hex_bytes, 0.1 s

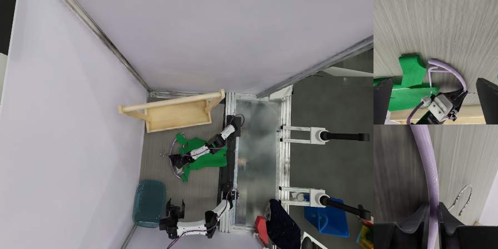R -145 1242 -214, -74 65 -20, -65 -76 -2, 10. L -83 1134 -543, 2 99 16, -100 1 7, 88. Camera 1258, 0 100 6, 100 0 0

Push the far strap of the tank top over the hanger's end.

805807801800800800FF3800800800800800800011
